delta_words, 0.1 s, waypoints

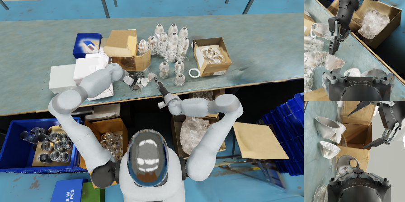R -7 1030 695, -49 3 87, -8 -100 -2, 2. L -95 1042 644, 48 85 24, -53 49 -69, 95. Camera 1166, -2 90 44, 100 2 0

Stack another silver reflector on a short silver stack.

R left 17 down 23 near 13 tipaway 12 tipright 5 close 2 L right 40 up 2 away 43 tipaway 1 cw 16 tipleft 3 close 1
